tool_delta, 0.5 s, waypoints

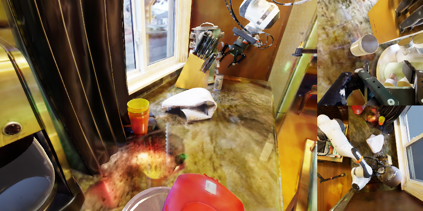R 394 229 939, -56 83 -3, -62 -40 67, 62. Camera 376, -1 48 88, 100 1 0

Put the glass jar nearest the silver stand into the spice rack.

R511478502506507553501
